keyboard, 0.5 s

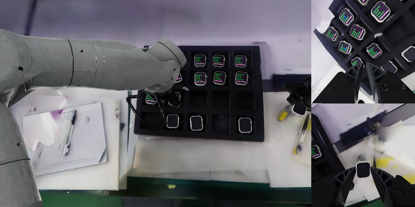R 295 768 181, 0 100 0, 89 0 -45, 37. L -93 783 238, -10 99 5, 69 11 -71, 16. Camera 846, -13 96 26, 99 14 0

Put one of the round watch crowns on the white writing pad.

R> x7 L> d136 r1 s73 k3 e14 l5
